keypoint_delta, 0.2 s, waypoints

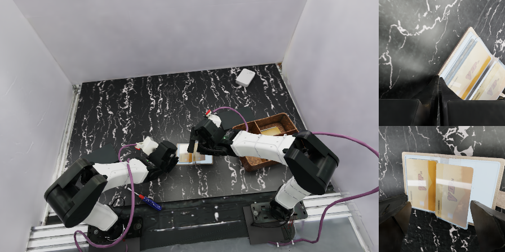R 20 830 414, -34 79 50, 93 37 5, 79. L -83 873 388, 11 76 64, 62 -56 56, 0. Camera 891, -2 84 54, 100 2 0

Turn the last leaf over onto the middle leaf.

R496488504479469500457495502 L499506500496504496495503495
